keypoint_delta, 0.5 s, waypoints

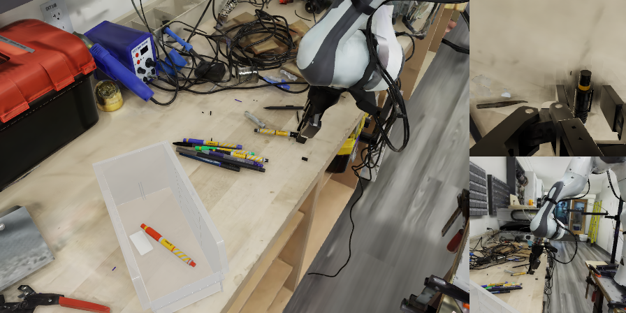R 159 638 706, -24 97 4, -18 0 -98, 34. Camera 652, 0 71 70, 100 0 0

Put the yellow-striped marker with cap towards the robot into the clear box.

R500490500493500467505500533
